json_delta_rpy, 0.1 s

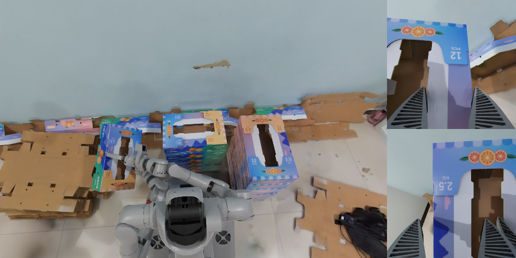R 398 403 574, 42 83 -36, 27 -49 -83, 119. L 442 344 432, 77 57 -29, 20 -65 -74, 92. Camera -142 -30 1746, 50 -2 -86, -7 -100 -1

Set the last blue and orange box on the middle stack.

{"right": {"position": {"x": 2.4, "y": 4.2, "z": -1.9}, "grip": 1.00}, "left": {"grip": 0.72}}
